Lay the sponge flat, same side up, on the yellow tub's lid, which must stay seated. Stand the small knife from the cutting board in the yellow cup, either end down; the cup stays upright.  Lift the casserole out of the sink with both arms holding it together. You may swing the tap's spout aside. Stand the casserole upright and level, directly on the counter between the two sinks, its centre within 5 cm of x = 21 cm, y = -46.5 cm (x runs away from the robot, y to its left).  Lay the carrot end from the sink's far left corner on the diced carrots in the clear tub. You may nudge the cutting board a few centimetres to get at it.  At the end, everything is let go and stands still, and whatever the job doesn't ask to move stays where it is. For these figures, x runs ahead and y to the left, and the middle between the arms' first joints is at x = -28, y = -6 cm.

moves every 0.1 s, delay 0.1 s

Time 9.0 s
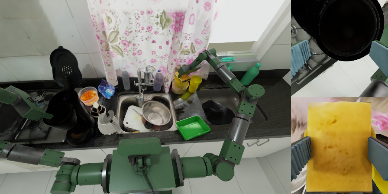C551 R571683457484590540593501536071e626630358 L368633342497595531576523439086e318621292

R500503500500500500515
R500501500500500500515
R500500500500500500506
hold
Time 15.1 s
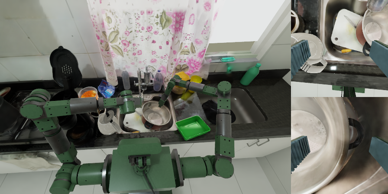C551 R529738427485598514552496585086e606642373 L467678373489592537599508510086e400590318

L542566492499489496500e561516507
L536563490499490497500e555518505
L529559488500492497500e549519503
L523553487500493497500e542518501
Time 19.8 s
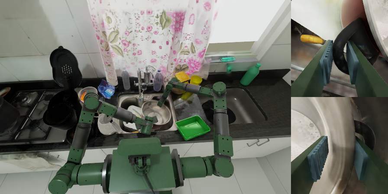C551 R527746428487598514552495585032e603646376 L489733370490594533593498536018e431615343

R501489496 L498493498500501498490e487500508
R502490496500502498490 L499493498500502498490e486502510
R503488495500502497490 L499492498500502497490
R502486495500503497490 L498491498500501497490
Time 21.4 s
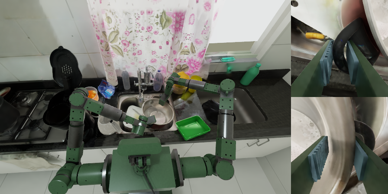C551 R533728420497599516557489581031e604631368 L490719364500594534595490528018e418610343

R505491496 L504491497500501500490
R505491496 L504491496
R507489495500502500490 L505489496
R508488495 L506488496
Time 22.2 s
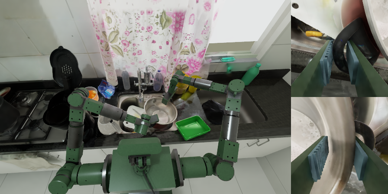C551 R538720416497599516559489580031e609626364 L494711361500594534596490526018e418608342

R505491497 L504490498
R506490498500502500490 L503490500
R507489497500503500490 L504488500500501500490
R507488497500503500490 L504487500499502500490
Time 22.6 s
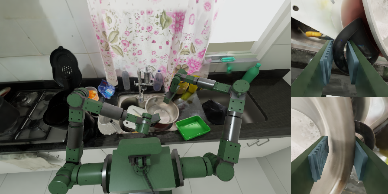C551 R541715415497599515560490579031e612624361 L496707361501594535597490524019e418608341

R506490498 L503490500e498502504
R506490499500503500490 L502489502500501500490
R507488499500504500490 L502487502500502500490
R507487499500504501490 L502486503499502500490
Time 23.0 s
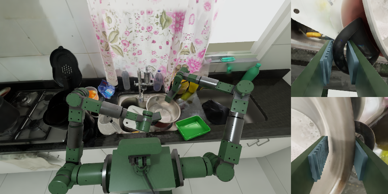C551 R543711414497599515562490578031e614622359 L497702361501594534597491522019e417608341

R505490500 L502490503
R505490501500503500490 L502490504499501500490
R507488500499504500490 L502488505499502499490
R507488501499504500490 L502487506499503499490
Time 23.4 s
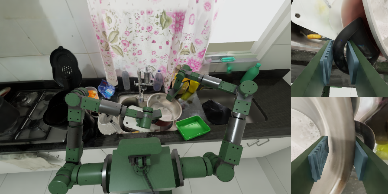C551 R546706413497599515565490575031e615621357 L497697363502594533598491518018e416608342

R505491501500503500490 L501490504
R507491501500503499490 L503492505500502499490
R510490501499504499490 L504491507499503499490
R510490502499505499490 L505491507499503499490
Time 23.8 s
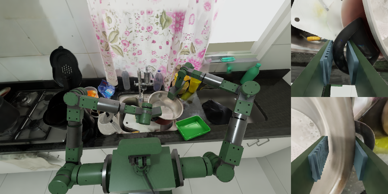C551 R549702414499599514567490573031e616619355 L498693365504595532598490515018e414608343

R508493501500504500490 L504493505
R509494502500504499490 L505496506499502499490
R512494502500504499490 L507497508499503498490
R513494503500504499490 L508497508499503498490
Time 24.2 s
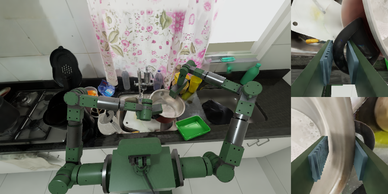C551 R553699415501599513570490570031e617618354 L500691368507595531599489511018e413609344

R510495502500504499490 L506497506
R510496502500503498490 L507499506500501498490
R513497503500504498490 L509500508500502497490
R514497503500504498490 L509501508499502498490
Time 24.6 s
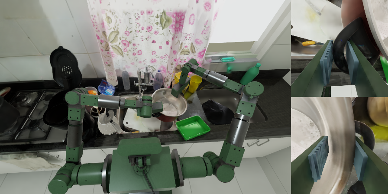C551 R557697416504599513572488568031e618618353 L503690371511595530599487507018e413611346

R511498503500504499490 L507501506499502499490
R511499503500503499490 L508502506500501498490
R513499503500504498490 L510503507500501497490
R514499503500504498490 L510504508499502497490
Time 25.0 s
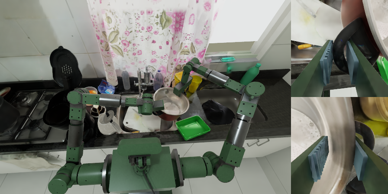C551 R562697417507599513574487566031e618618352 L506690374514594530599484504018e413614348

R511499503500503498490 L507503506
R511499503501503498490 L508503506500501498490
R513499503501504498490 L510504507500501498490
R514499503500504498490 L510505507499502498490
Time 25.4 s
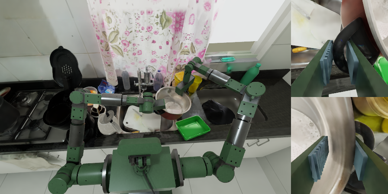C551 R567696418510599513576484563031e619617352 L510692377518594529598481501018e414616350

R511500502500503499490 L508503506
R511500502500503499490 L509503505500501498490
R513500502500503498490 L511504506500501497490
R515499503500503498490 L511504507500501497490
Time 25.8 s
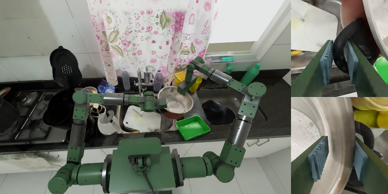C551 R572696419513598513577482561031e620617351 L514693380521593529598478498018e416619352

R511499503500503499490 L508503505
R511500502501503499490 L509503504499501499490
R514500502501503498490 L511504505499501498490
R515499502500503498490 L512504506499501498490
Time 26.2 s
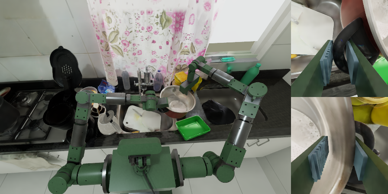C551 R578696421515598513578480559031e621618350 L518695383524593529597476496018e417621353

R511499502 L509503505
R511500502500502499490 L510503504500500498490
R513500501500503498490 L512503504500501498490
R515500502500503498490 L512504505
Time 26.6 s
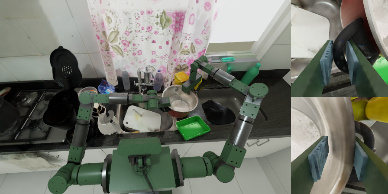C551 R583696422518598512579478558031e623618350 L522696385527592528596473494018e420624355

R511500502 L510503504499501499490
R511500501 L510503503
R513500501500502499490 L512503503499500498490
R515500502500502498490 L513503503
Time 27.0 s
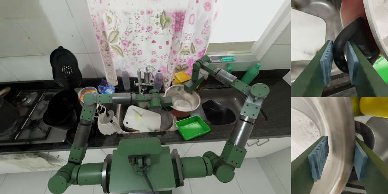C551 R588696423520597512580477556031e624618349 L527697387529592527596472492018e423626355

R511500502 L510503503500500499490
R511500501500502499490 L510502503500500498490
R513500501 L512502503499501498490
R515500502500502499490 L513503503
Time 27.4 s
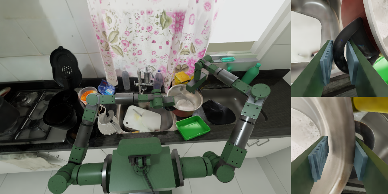C551 R593696423522597511580476555031e625619349 L531699388531591527595470491018e426629356

R512500501 L510503502
R511500501500502499490 L511503502499500499490
R513500501 L513503503499501498490
R514500501500502498490 L513503503
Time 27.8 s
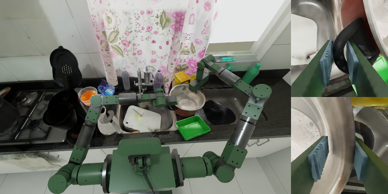C551 R598697424524597511580474554031e627619348 L536699390533591526594468490018e430632356

R511500501 L510502502
R505505501 L505507501
R502511500 L501512500
R501510500 L500510500
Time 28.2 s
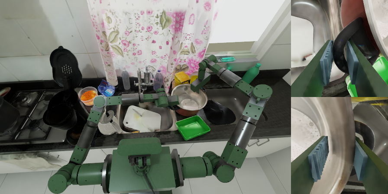C551 R602698425525596511580473554031e628620348 L540701391534590526594467490018e433634356

R500506500 L500506500
R500503500501502500514 L500503500500500499514
R500501500501502500511 L500501501500500499514
R500500500500500500507 L500500500499499500508
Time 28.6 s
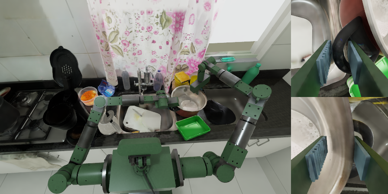C551 R602700425525596511581473552039e629621348 L540704390535590526594467488028e433635357

hold
hold
hold
hold
R498494499 L498494499
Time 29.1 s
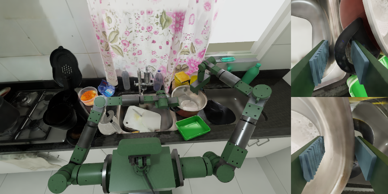C551 R602700425525596511581473552042e628620348 L540704390535590526594467488032e433635356

R497488499 L495489498
R496486499 L495487497
R497490499 L496490498
R497490499 L496491497
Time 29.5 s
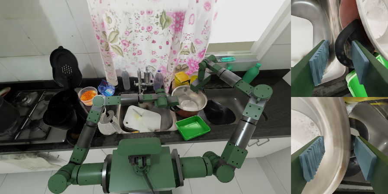C551 R601696425525596511581473552042e628619348 L539700390535590526594467489032e432633356

R497488499 L495489497
R496486499 L495487497
R497490499 L496490498
R497491499 L497492498500500500506
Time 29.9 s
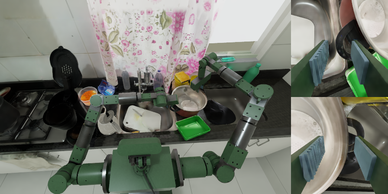C551 R600692424525596511581473552042e627617347 L537695388535590526594467489032e430630355

R497490499 L496490497500500500506
R498493500 L497493498
R500498500 L499498499
hold
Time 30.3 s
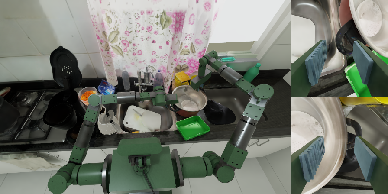C551 R599689424525596511581473552042e626616346 L536692387535590526594467489037e428628355

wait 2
L492497502500497500500e495493498
L470490507500490502500e482476491
L441480513501481504500e467456480
L416471515501473504500e453442466
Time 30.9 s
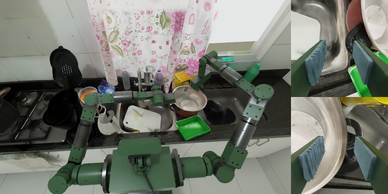C551 R599689424525596511581473552042e626616346 L527690389530591529595469499037e423621351

L398466510500466502500e443436452
L389464500498461500500e439439440
L392466490498461497500e440449434
L406472482498465495500e445462436
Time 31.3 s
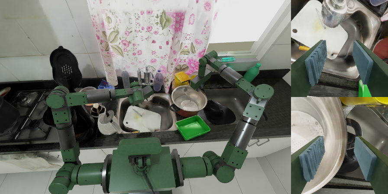C551 R599689424525596511581473552042e626616346 L484678388510592537583472548038e402598331

L429480479497472494500e457476447
L458488485498483495500e473487466
L484495494500494498500e489495486
L497499499
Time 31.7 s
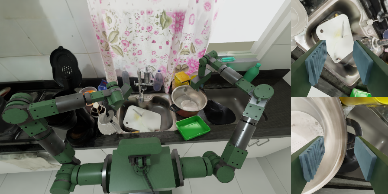C551 R599689424525596511581473552042e626616346 L459671381504593537560468574038e387588311

hold
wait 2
R491498503502497499500e496497500
R468492508507487496500e485488498
R438485512512475492500e472477494
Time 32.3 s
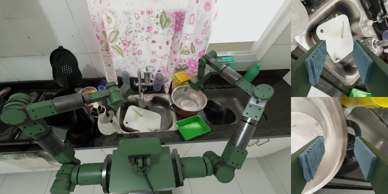C551 R596688425526595515578470555042e623614346 L458671381504593537559468574038e386588311

R414483508515465489500e461469490
R400486498516460488500e455466485
R399492486515459488500e453467481
R413500477512462488500e457472480
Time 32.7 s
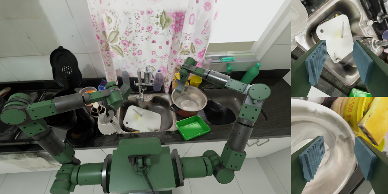C551 R559682424522585549537447576042e609603341 L458671381504593537559468574038e386588311

R432505473508469489500e464479482
R460505480504482493500e477488488
R485502492501493497500e490495495
R497500499
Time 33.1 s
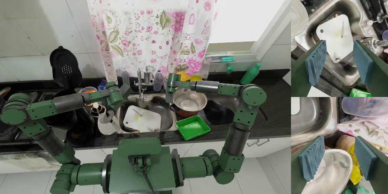C551 R535684415510577564500436577042e596595334 L458671381504593537559468574038e386588311

hold
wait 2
R494510501498501503500e498503506
R479536501490503510500e493513524
R458567499480505518500e487527545
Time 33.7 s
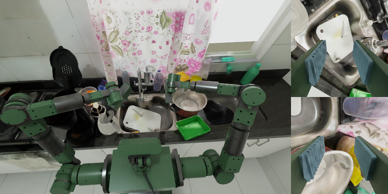C551 R533687414508579561503439579042e594597337 L458671381504593537559468574038e386588311

R441589497474508525500e481542560
R430598494471512528500e478556566
R425596493471516529500e476567565
R427589494473519528500e477571556
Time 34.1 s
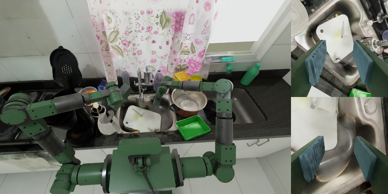C551 R506722412482595527531480593042e586615359 L458671381504593537559468574038e386588311

R438574496478519523500e480567543
R453559498483517517500e483557531
R472536498490510510500e489536517
R491515498496503503500e496514506
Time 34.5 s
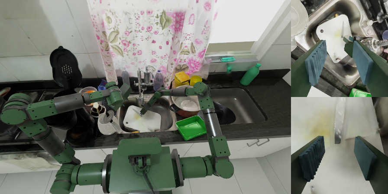C551 R483751410458590506554520582042e578639376 L458671381504593537559468574038e386588311

R498503500
R500500500
hold
hold
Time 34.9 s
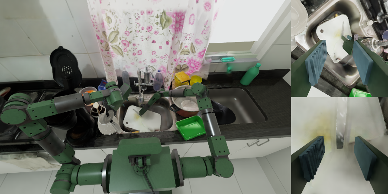C551 R482753410456590505555523581042e577643377 L458671381504593537559468574038e386588311

R498506500500500500484
R496512501501500501484
R495512501501500501494
R497512500
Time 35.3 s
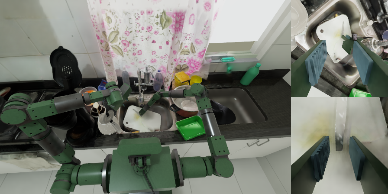C551 R481755411456590505555522581027e576644378 L458671381504593537559468574038e386588311

R498507500
R497506500
R496508501
R497508500
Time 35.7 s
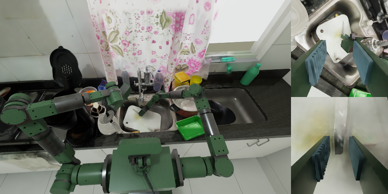C551 R479759411456589505554522581027e574646379 L458671381504593537559468574038e386588311

R497506500
R497505500
R499503500500500501473
R500501500500500501473
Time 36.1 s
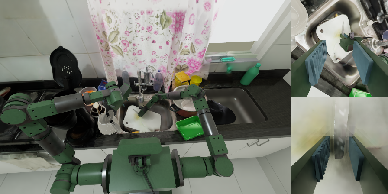C551 R478761411455589505554522581021e573648379 L458671381504593537559468574038e386588311

R499501500500499500486
R500500500500500500486
R500500500500500500486
R501498500
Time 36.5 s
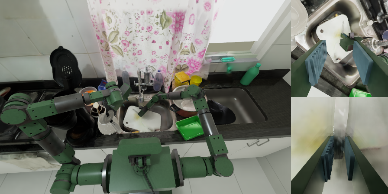C551 R478761411455589505554522581015e573649379 L458671381504593537559468574038e386588311

R501497500
R502493501
R503489501
R504487501
R504487501
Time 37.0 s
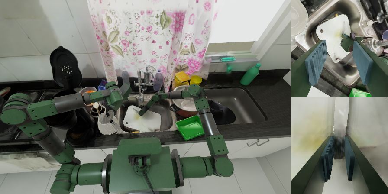C551 R479759411455589506554522581015e574647379 L458671381504593537559468574038e386588311

R502492501
R500497500
hold
hold
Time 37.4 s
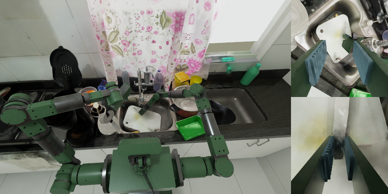C551 R480756412455589506554522581015e576644378 L458671381504593537559468574038e386588311

hold
R504495499e503495498
R514481498501502498490e512483493
R527462495502504497490e525468485
R538444491504504496490e537454475
R548430485507505495490e546446463
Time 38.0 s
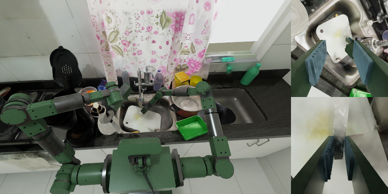C551 R488745409458590509558519579015e584635373 L458671381504593537559468574038e386588311

R553421480510506495490e553443451
R556417475513507496490e557446440
R557416470516508496490e559452430
R556419467519508497490e558462424
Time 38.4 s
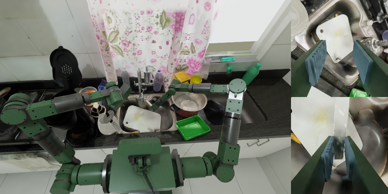C551 R511713400466590526567503574015e606614353 L458671381504593537559468574038e386588311

R552425467522508498490e555474422
R547434468523508500490e550485425
R540443472523506501490e543495433
R532454477521505501490e535502445
